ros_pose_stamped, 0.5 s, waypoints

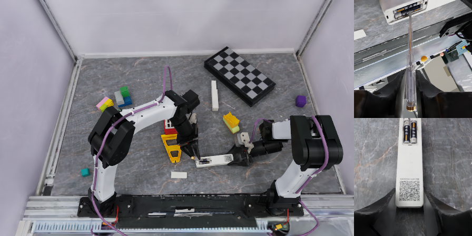R 180 -162 18, -10 93 -37, 99 10 0, 36. L 162 -29 104, -43 -43 -79, 13 -90 41, 13. Camera -164 13 955, 49 3 -87, 0 -100 -3
right_pose: {position: {x: 0.1804, y: -0.1625, z: 0.0184}, orientation: {x: -0.555, y: -0.613, z: -0.376, w: 0.418}}
right_gripper: {position: 0.0359}
left_pose: {position: {x: 0.1616, y: -0.0289, z: 0.1040}, orientation: {x: 0.947, y: 0.014, z: -0.232, w: 0.222}}
left_gripper: {position: 0.0131}

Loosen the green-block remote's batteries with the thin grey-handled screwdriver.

right_pose: {position: {x: 0.1795, y: -0.1650, z: 0.0149}, orientation: {x: -0.557, y: -0.619, z: -0.367, w: 0.415}}
right_gripper: {position: 0.0091}
left_pose: {position: {x: 0.1607, y: -0.0302, z: 0.0943}, orientation: {x: 0.946, y: 0.016, z: -0.244, w: 0.213}}
left_gripper: {position: 0.0000}
